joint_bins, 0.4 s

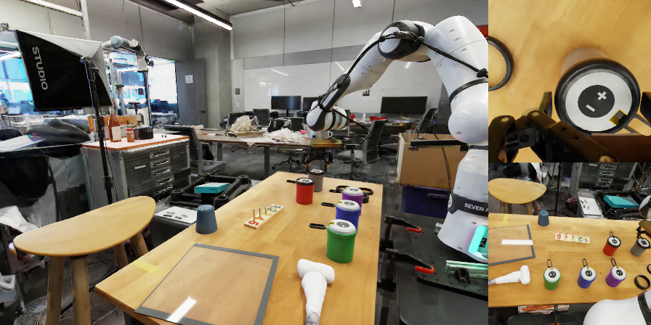R joints -38 31 1 -110 0 141 23, 504 -381 93, 1 -1 -100, 87 50 0, 82. Camera 251 832 426, 46 -86 -23, -88 -48 -1

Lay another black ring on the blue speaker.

128 125 128 128 128 126 128 255
